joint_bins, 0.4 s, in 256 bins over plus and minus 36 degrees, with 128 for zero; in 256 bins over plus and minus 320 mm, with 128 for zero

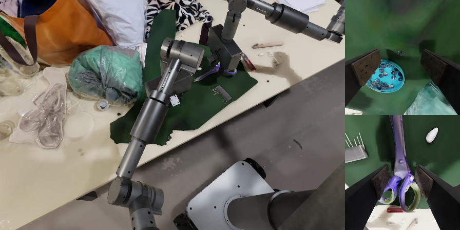R joints 155 -82 -115 -67 52 108 -33, 587 -176 45, 0 0 -100, 98 -22 0, 43. L joints 25 104 -60 -65 -41 105 128, 574 82 50, 0 -1 -100, 17 99 -1, 67. Torso joints 227. Base. Camera 271 297 750, 33 -25 -91, -60 -80 0

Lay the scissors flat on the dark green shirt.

122 121 138 129 115 129 121 117 128 131 130 137 129 121 130 158 128 128 128 128
